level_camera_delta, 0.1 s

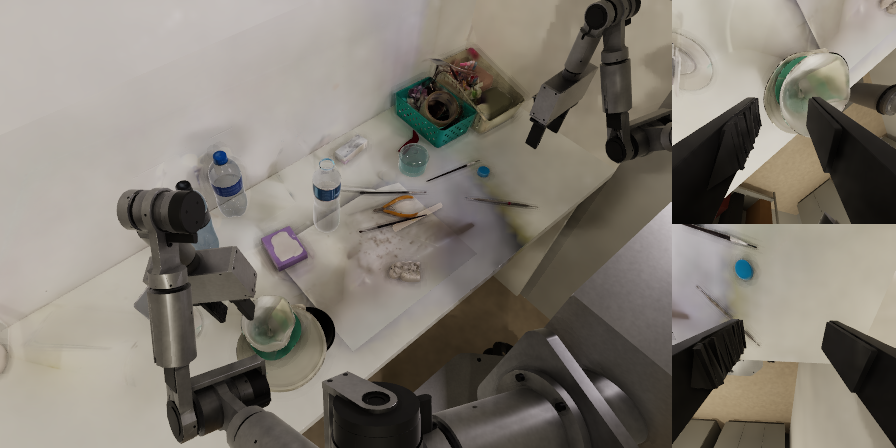R 488 807 840, -1 100 -2, 76 2 65, 72. L -174 766 365, 25 97 0, 97 -25 -3, 42. Camera 952, 0 81 58, 100 0 0

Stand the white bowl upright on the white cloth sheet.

R500500500500500500499 L503523498499500500499
